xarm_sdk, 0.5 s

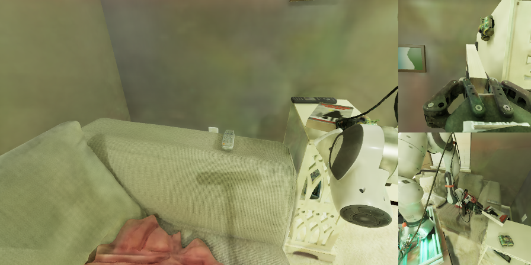R 469 -139 81, 48 -88 0, -2 -1 -100, 31. Camera 288 502 391, 71 -48 -51, -58 -81 -5
arm.set_servo_cartesian([468.6, -139.3, 80.9, -90.3, -1.2, -151.3])
arm.set_gripper_position(302)

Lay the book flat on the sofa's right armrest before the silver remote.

arm.set_servo_cartesian([471.7, -136.1, 80.9, -89.9, -0.2, -151.1])
arm.set_gripper_position(2)
